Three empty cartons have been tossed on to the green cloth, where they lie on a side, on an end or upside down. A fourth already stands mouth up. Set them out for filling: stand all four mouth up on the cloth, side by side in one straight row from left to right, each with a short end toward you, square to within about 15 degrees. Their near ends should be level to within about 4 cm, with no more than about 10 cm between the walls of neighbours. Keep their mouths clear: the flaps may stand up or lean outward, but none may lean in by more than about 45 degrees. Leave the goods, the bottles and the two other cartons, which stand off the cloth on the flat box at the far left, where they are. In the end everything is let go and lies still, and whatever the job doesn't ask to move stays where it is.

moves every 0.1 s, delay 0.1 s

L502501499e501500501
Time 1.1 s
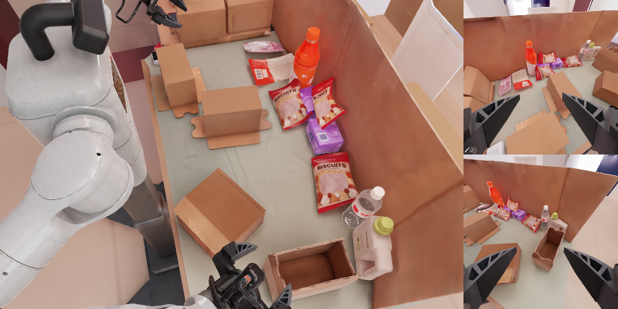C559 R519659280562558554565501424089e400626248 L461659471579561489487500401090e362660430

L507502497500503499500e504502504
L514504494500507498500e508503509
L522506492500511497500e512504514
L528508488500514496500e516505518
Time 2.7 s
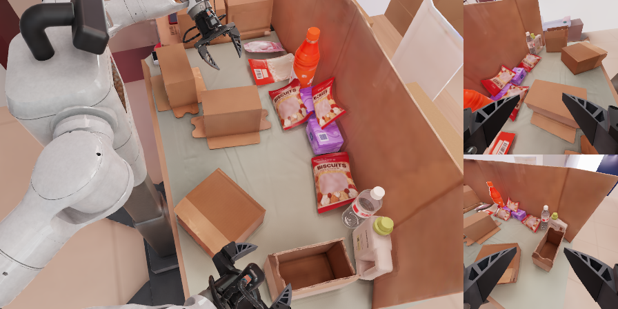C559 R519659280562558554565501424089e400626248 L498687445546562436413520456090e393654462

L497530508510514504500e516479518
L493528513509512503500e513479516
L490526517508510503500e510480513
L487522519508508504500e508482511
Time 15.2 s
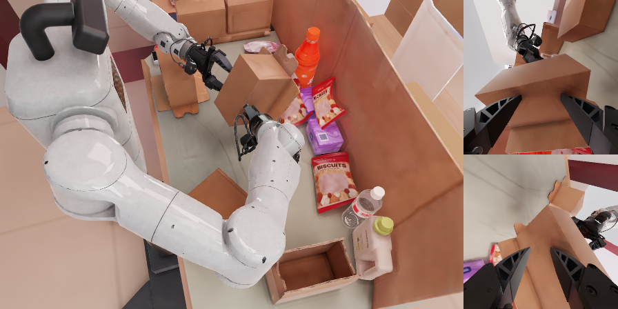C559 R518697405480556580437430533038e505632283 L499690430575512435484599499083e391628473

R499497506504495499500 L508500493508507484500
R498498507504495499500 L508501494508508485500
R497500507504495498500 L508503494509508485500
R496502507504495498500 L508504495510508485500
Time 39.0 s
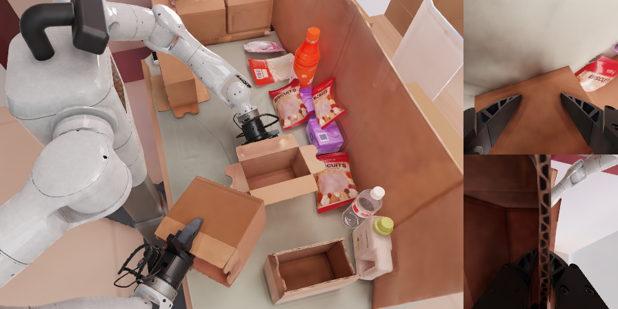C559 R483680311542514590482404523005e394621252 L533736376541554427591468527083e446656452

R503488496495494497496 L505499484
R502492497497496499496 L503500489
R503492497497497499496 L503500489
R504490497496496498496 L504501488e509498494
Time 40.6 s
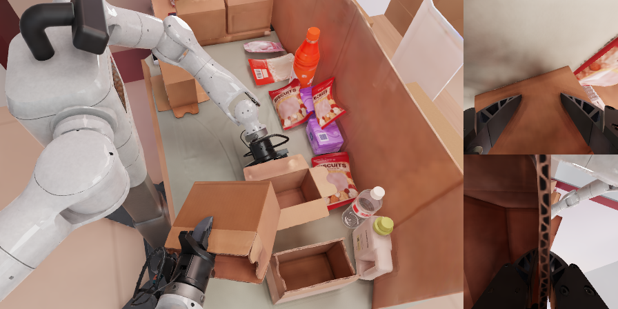C559 R491664308522528594467412534005e404613245 L539736357540555426591468526083e454658442

R505494498498498499496 L503500489
R507494498498499499496 L502500489
R508492498498498499496e511490495 L503500488
R510489498498498498496e514487494 L504499484
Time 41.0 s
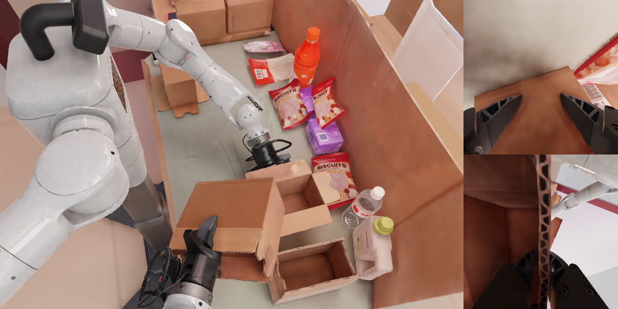C559 R493661307520529594465413535005e406611244 L540736353540555426591468526083e456658439

R509490497498498499496 L504500483
R507494497 L503500489
R508494498499499500496 L499496499
R509492499e511491496 L496493507
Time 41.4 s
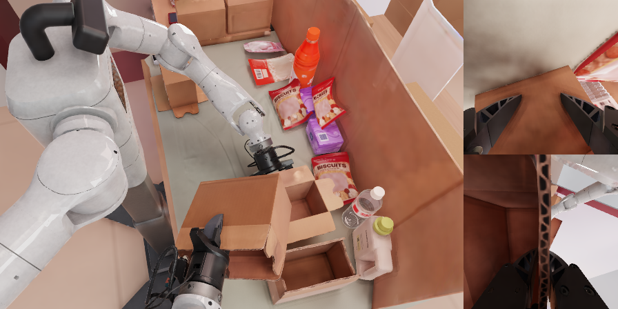C559 R496657307517531594464414535005e411608242 L540736349540555426591468525083e457658437

R512490499499499499496e513488496 L496491511
R511492498 L497490511
R507495498 L497489511
R503499498 L497489511
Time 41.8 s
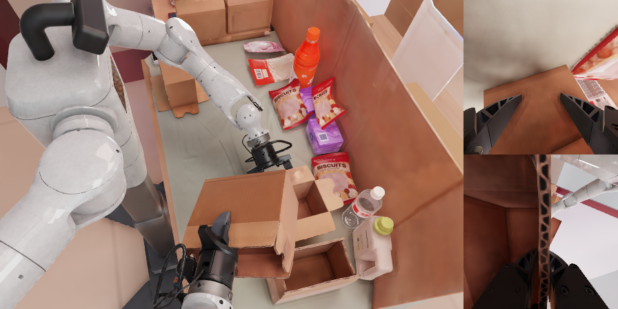C559 R499654307516531594463414535005e414605241 L538732353540555426591468525083e455657442

R501501498e504489500 L497490511
Re505487500 L497490511
L497491510
L497491509
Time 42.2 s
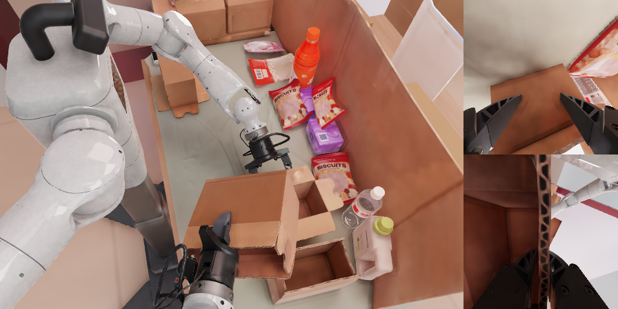C559 R499654306517531594463414535005e415603241 L537729356540555426591468525083e453655446

L498492508
L498493507
Re504489500 L499494507
Re504489500 L499494506
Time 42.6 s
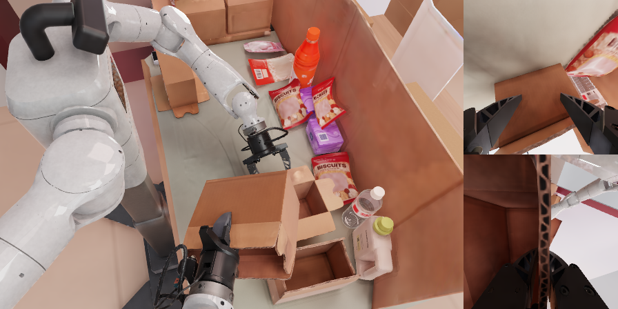C559 R500654306517531593462414536005e415603241 L535727359540555426591468525083e452653449

L500495505
L499495504
L499495504
L500495504
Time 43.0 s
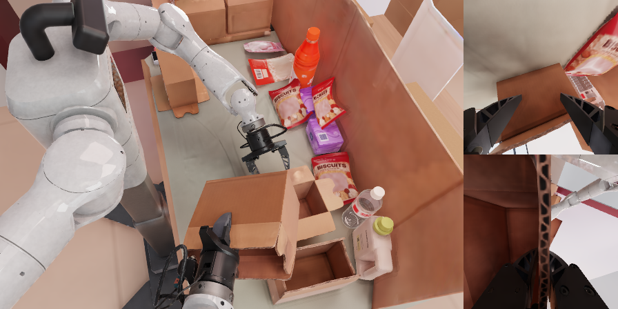C559 R500654306517531593463414536005e416601241 L535725361540555426591468525083e451652451

L500496504
L500496503
L500497503
Re503493500 L500496503
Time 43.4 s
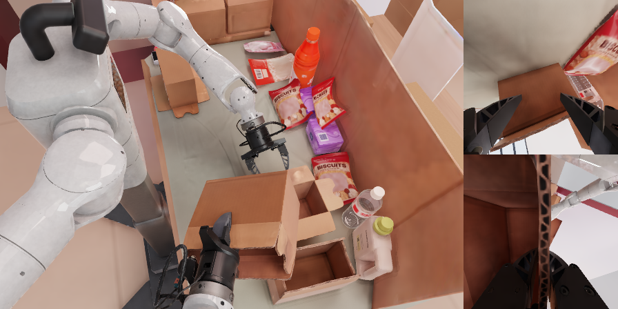C559 R500654306517531593463414535005e417600241 L534724362540555426591468525083e450652452

Re503493501 L500497503
L500497503
L500497503
L500497502
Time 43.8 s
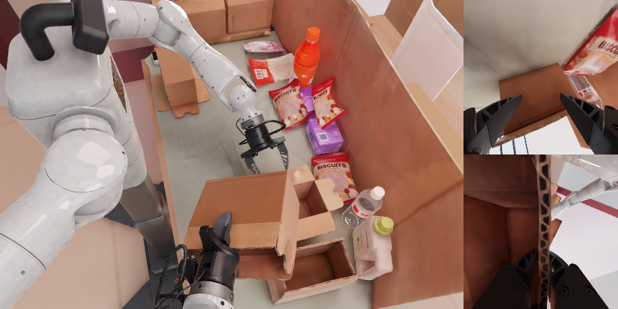C559 R500654306517531593463414535005e417599241 L534723363540555426591468525083e449651453

L500497502
L500497502
L501497503
L501497503
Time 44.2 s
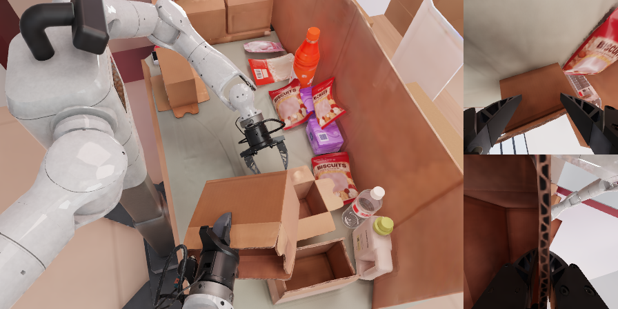C559 R500654306517531593463414536005e417599241 L533723363540555426591468525083e449651454

L500496503
L500496502
L501497502
L501498501
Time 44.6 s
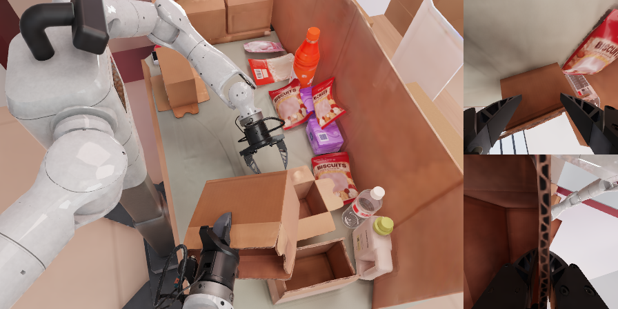C559 R500654306517531593463414536005e417599241 L533722364540555426591468525083e448650455

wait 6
L499500503e499499501
L497498510e496496506
L494495520499499500500e490492513
L490493530499498501500e484487519
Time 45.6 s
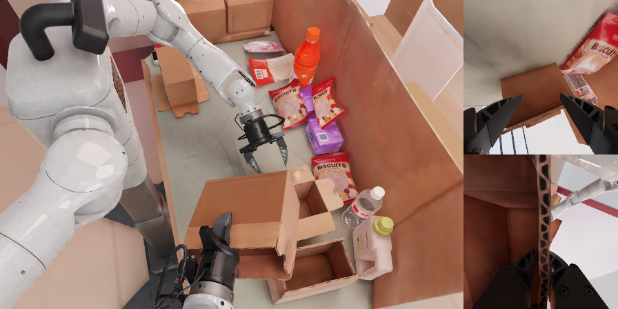C559 R500654306517531593463414536005e417599241 L532720367540554426591468526083e446648458

L486491539499497501500e478483524
L482486545498496501500e472479527
L478482550497494501500e466474529
L475478553497493500500e460471528
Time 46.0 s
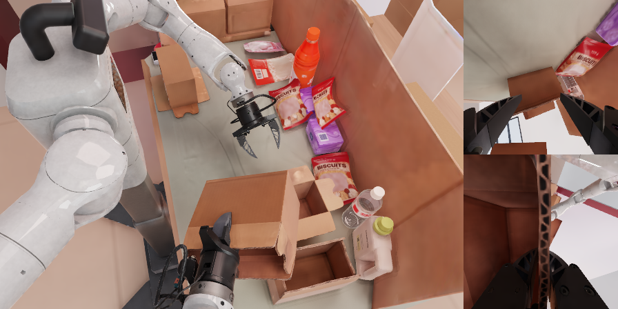C559 R500654306517531593463414536005e417599241 L524713386544551426589471534083e433639468

L472473554496492500500e454468526
L469468552495491500500e449466522
L467464549494489500500e444465516
L467460545493488499500e441465510
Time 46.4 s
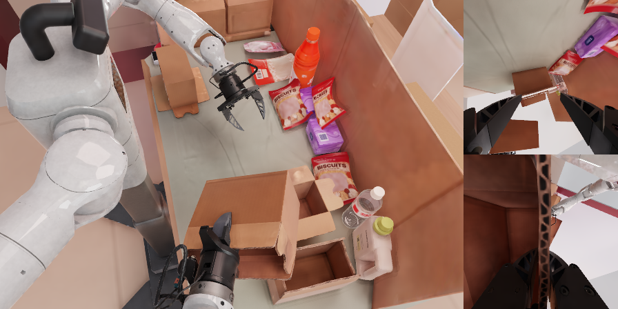C559 R500654306517531593463414536005e417599241 L514701403553546428585473545083e416628475

L467457541492488498500e439466503
L468455536492487497500e439467496
L468453530491486497500e439469490
L470454525490486496500e442472484
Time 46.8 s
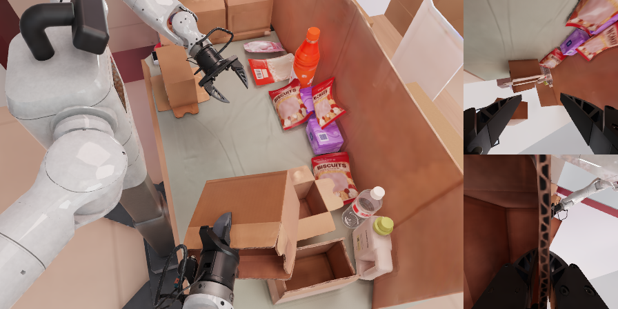C559 R500654306517531593463414536005e417599241 L499680418568533434573478565083e390614473

L474453522491486494500e445477479
L479452518492486493500e449480475
L482455514492487493500e455483473
L484461511492488494500e462487473
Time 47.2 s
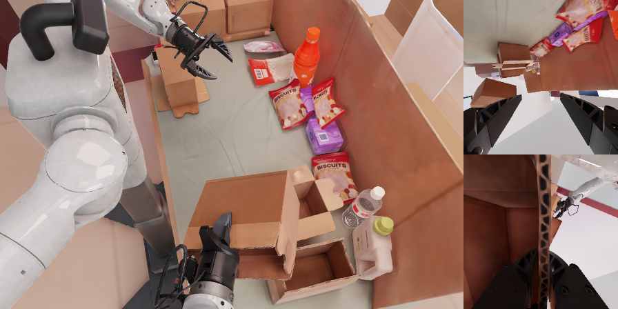C559 R500654306517531593463414536005e417599241 L492663423580520443560481578083e373607466

L487466510493490494500e468490475
L489472507495492494500e475493478
L492480505496494496500e482495483
L496488503497496498500e490497490
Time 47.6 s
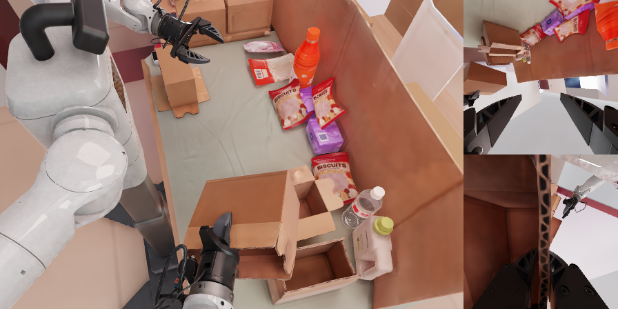C559 R500654306517531593463414536005e417599241 L488652426587509452549483586083e363604458

L498495501e496499496
hold
hold
hold
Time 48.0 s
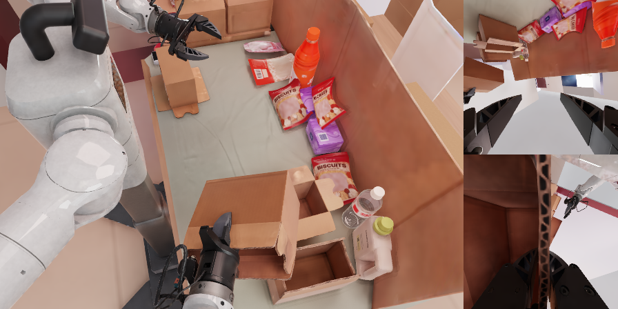C559 R500654306517531593463414536005e417599241 L487651427588508453548484586083e360602455

hold
L494520521499492507500e496496495
L466570571496475523500e486484482
L410622620494455542500e479469466
L424588584496468530500e486476475
L384581573497467533500e489472471
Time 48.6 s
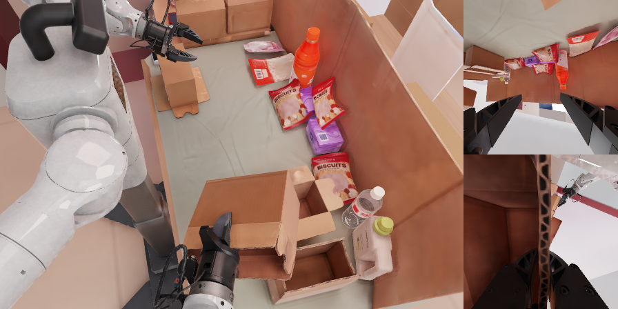C559 R500654306517531593463414536005e417599241 L460686462589546494505502600083e355594446

L418552546497478522500e493481481
L378555550498471528500e494475475
L391539533498476524500e497478479
L424523520500485516500e498485485
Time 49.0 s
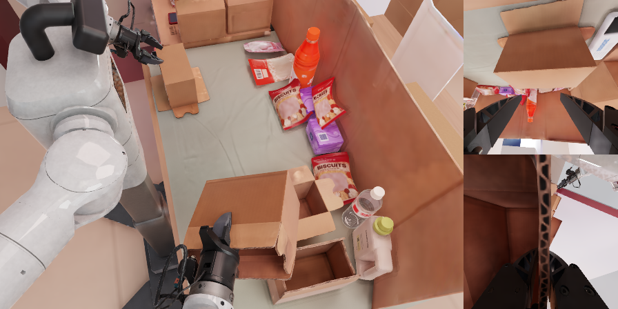C559 R500654306517531593463414536005e417599241 L419705479566573520470501595083e353588440

L482504504500497504500
hold
hold
hold
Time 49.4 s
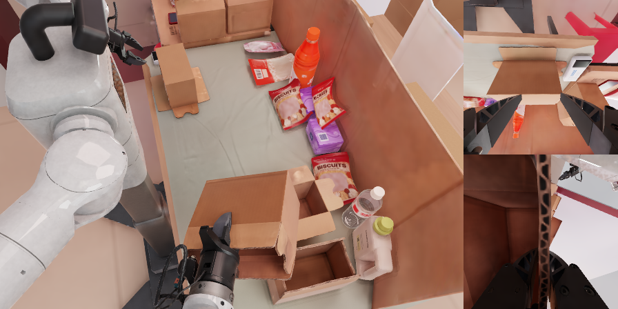C559 R500654306517531593463414536005e418599241 L417706479564574521469500595083e353585437

hold
R501500501e501501500
R505500503e504503498
R511501507501501500496e510507495
R518502510503501500496e516511493
R522503514504501501496e522515491
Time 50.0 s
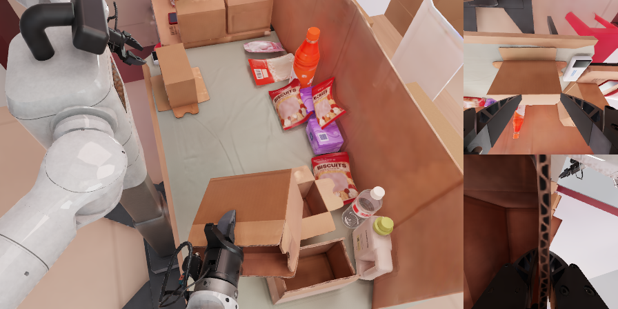C559 R504654308518530594463414534005e421601239 L417706479564574521469500595083e353585437

R526504518505501502496e527517491
R529505523505501503496e532519491
R532507527505501503496e538520493
R533507533504500504496e543520495
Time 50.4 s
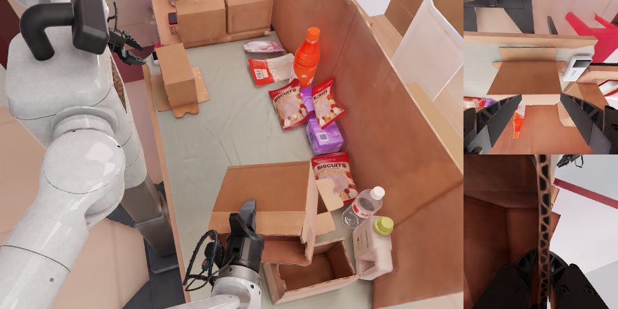C559 R518657319520523595468410529005e436609236 L417706479564574521469500595083e353585437

R533508538503499506496e548519498
R533508544502498507496e553517502
R531509548501497508496e556515507
R527510553499496508496e559511513
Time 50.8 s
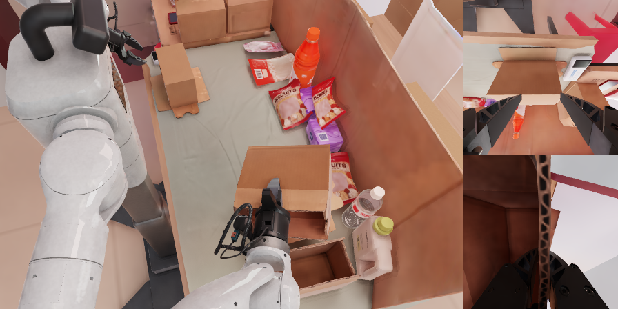C559 R530660333516523596477406526005e454615237 L417706479564574521469500595083e353585437

R522511557496495509496e560507518
R517512561493493509496e560503525
R512512562491492509496e560496531
R506513561488492508496e558489537
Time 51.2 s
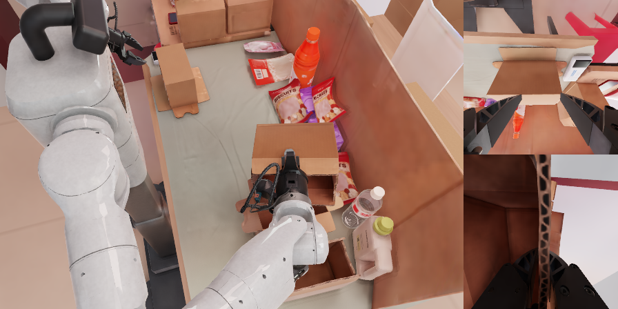C559 R538665360504535594489407535005e479615248 L417706479564574521469500595083e353585437

R500514559485491507496e553484542
R495514555483491506496e549479547
R492514550481491505496e543475550
R488514544480491503496e536472554
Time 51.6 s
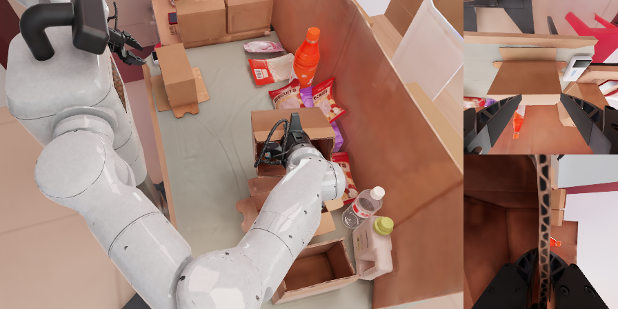C559 R536671379491553584493415553005e496608264 L417706479564574521469500595083e353585437

R486513538478491501496e529468556
R486512530477492500496e521466557
R487510523477492498496e514466557
R488509516476493496496e507466556
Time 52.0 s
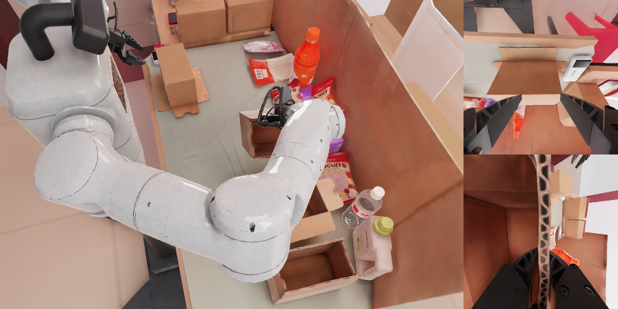C559 R530677392482579558486439578005e506594288 L417706479564574521469500595083e353585437

R489506511477494496496e501467555
R491503507478495495496e495469552
R494501502478496494496e491472549
R495498500480496493496e487475545
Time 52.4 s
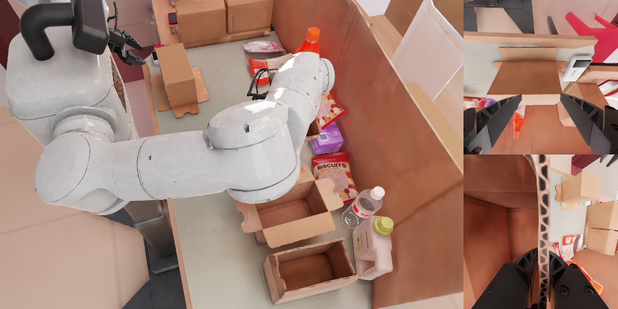C559 R526678394484594530478467592005e504583308 L417706479564574521469500595083e353585437

R497496498482497493496e485478540
R497495497484498493496e484481535
R498495496486499494496e485485531
R499495496488499495496e486488526
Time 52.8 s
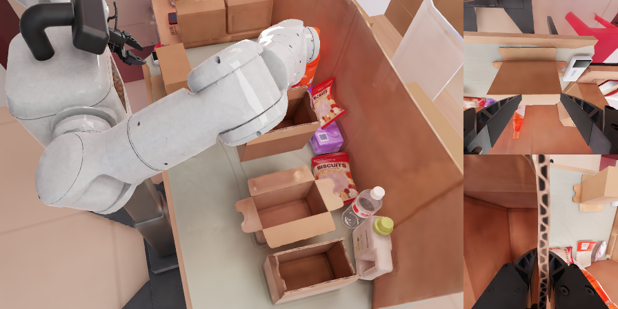C559 R524676393490599511474487596005e500577321 L417706479564574520469500595083e353585437

R501495496490499495496e488491521
R501496497493499496496e491493514
R501497498496500498496e494496508
R502498498e498498503
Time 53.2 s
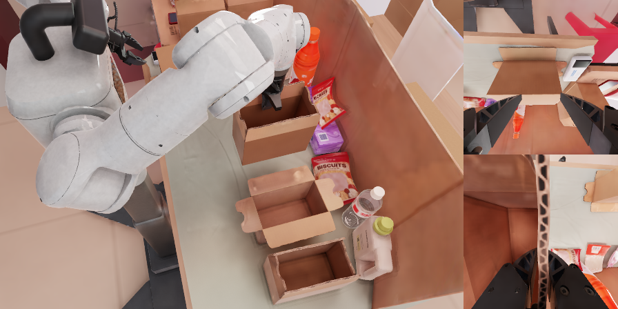C559 R523675392494600501473497596005e496574327 L417706479564574520469500595083e353585437

R503499498
R502499498
R502499499
R502499499
hold
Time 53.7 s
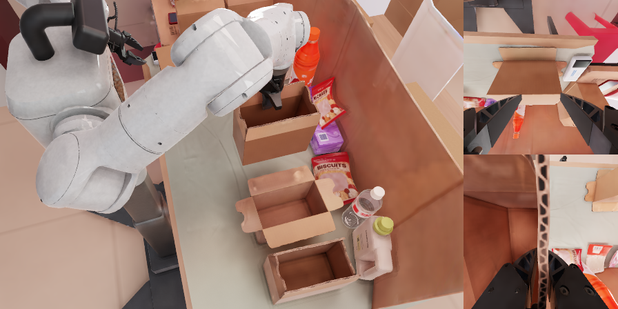C559 R524675392495600501473498596005e496574328 L417706479564574520469500595083e353585437

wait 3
R500506500 L500500500496495498500
R500512500 L500500500492490497500
R499512500 L500500499493491498500
R498513499 L500499499493491498500
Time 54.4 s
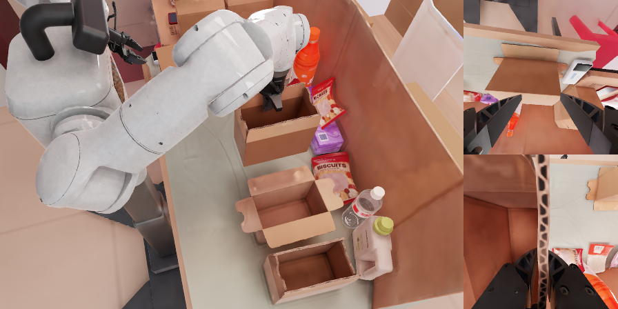C559 R524678392495600500473498596005e496575328 L417706479564574521460509591083e352586437

R499515500 L500499499491489496500
R498513499 L501499500493492497500
R498512500 L499500500493492498500
R499514500 L500500501491489497500
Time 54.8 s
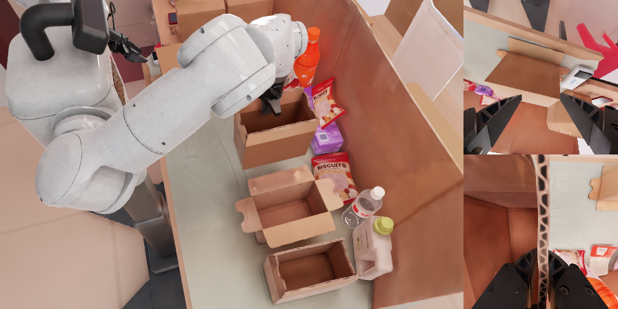C559 R524682392495600501473498596005e497577329 L417706479564574520449521584083e352586436

R499513500501499500496 L500499501493491497500
R499512500 L500499501493491497500
R499514500 L499500500491489497500
R498513499 L500500500493492498500
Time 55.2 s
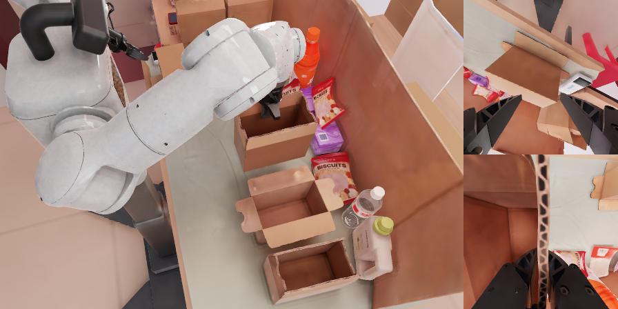C559 R524687392495600501473497596005e499579330 L417706479564574521438534571083e351587435

R498513500 L500500500493492498500
R499514500 L500499501491489497500
R499512500 L500499501493491497500
R500512500 L501499501494491497500
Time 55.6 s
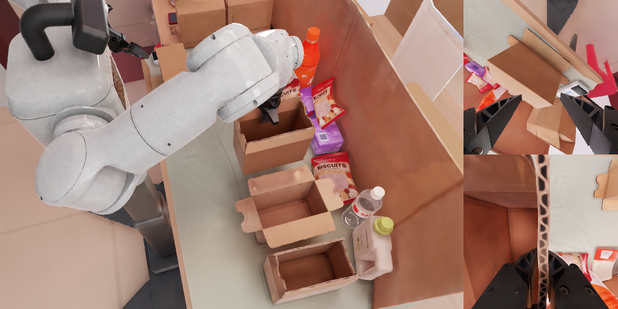C559 R524691392495600501473498596005e500582331 L417706479564574520432542560083e350587434

R500514501 L500500500491489497500
R499512500 L500500499493492497500
R499512500 L500500500493492497500
R499514500 L499501500491488497500
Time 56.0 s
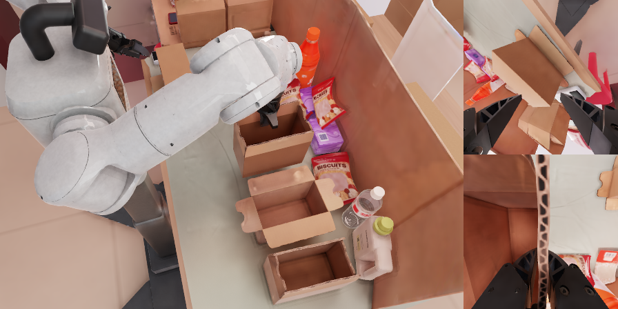C559 R524697392495600501473497596005e501584332 L417706479564574521426552542083e350588433

R498512500 L499501501493491498500
R499512501 L500502499493492498500
R500514501 L499503500491489497500
R499513500 L500502500493491498500
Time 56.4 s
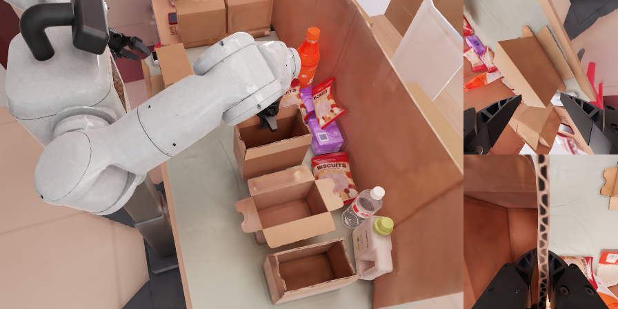C559 R524701392495600501473497596005e501587333 L417706479564574521424558527083e349589433

R499512500 L499503501493491498500
R500514500 L500504500491489497500
R499512500501500501496 L499504500493491497500
R499512500 L500504499493492497500
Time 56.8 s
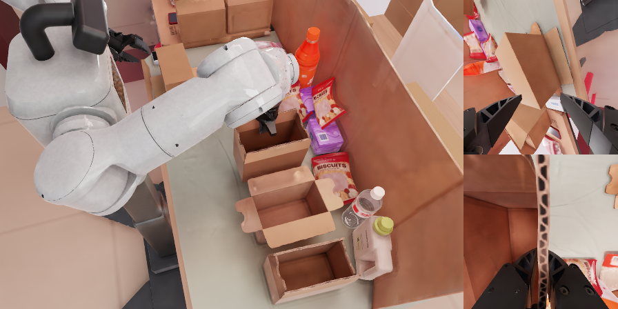C559 R524706392495600502472497596005e502590334 L417708479564574521423564509083e348591432

R500514500 L500506499491489497500
R499512499 L500505500493491498500
R498512500 L500506499492491498500
R499513501 L499507499489488497500
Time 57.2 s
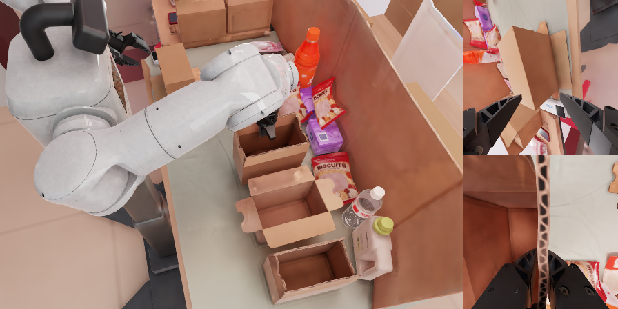C559 R524709392495600502473496596005e503593335 L417709480564574522425566492083e348593433

R499514500 L500509499488487496500
R499511501 L500509500488486496500
R499509500 L500510499488486496500
R499507500 L501510499488487496500
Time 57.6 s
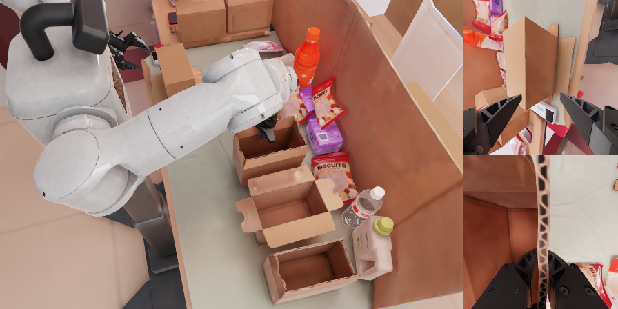C559 R524714392495600502473496596005e503596336 L417713480564574522434567466083e347596433

R500505500 L501511499488487496500
R500502501 L501510499488486496500
R499501501501500500530 L500510499488486496500
R499501500501500500530 L500510499488487496500
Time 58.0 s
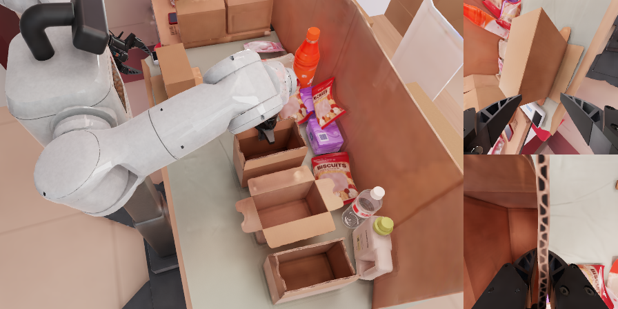C559 R524715393495600503473496596011e503596336 L417716480564574522447562443083e347599434

R499501499500500500522 L500511499488487497500
R500500500500500500505 L501511498488487497500
R500494500 L501510499489487496500
R500489500 L501509499489487496500
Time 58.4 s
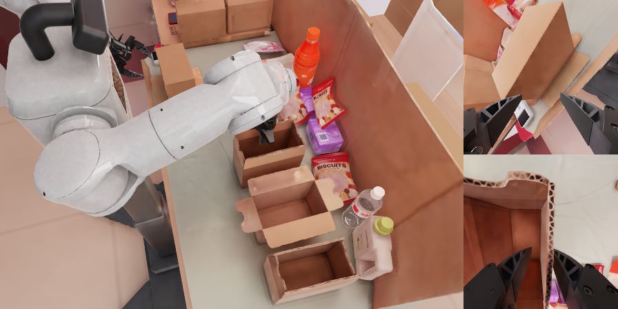C559 R524713392495600503473496596034e503595335 L417721480563574521465552422083e346603435

R500489500 L502507499492492498500
R500489500 L503506499493492498500
R499487500 L502507500491489497500
R500489500 L501506499493492498500
